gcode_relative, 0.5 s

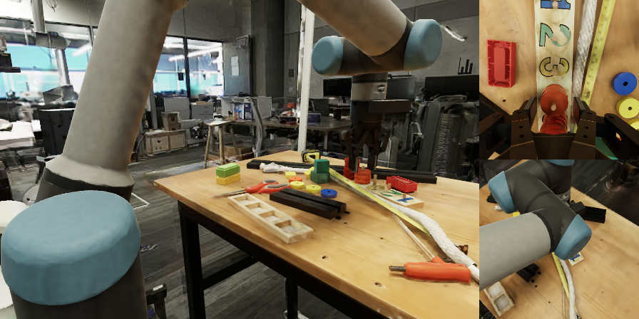R 630 26 61, 0 0 -100, -93 36 0, 45. Camera -40 -308 244, 62 75 -23, 77 -64 -3

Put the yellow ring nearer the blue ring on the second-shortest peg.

G91 G1 X-43.3 Y27.2 Z14.0 A4.8 B-1.9 C0.0 S45.3
